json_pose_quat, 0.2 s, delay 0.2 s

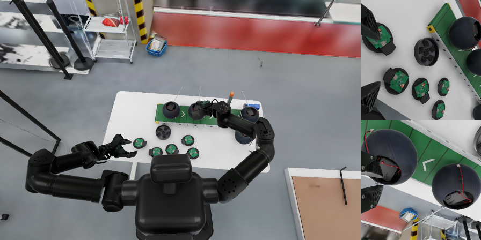R 624 -181 196, 59 29 -75, 68 32 66, 14. L 347 244 143, 41 -58 -71, -82 -58 0, 72. Camera -147 -27 1395, 48 -2 -88, -2 -100 1
{"right": {"position": [0.624, -0.181, 0.196], "rotation": [0.187, 0.499, 0.792, 0.298], "gripper": 0.014}, "left": {"position": [0.347, 0.244, 0.143], "rotation": [0.177, 0.820, -0.425, 0.340], "gripper": 0.072}}

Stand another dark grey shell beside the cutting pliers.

{"right": {"position": [0.627, -0.181, 0.201], "rotation": [0.192, 0.496, 0.791, 0.302], "gripper": 0.016}, "left": {"rotation": [0.176, 0.820, -0.426, 0.340]}}
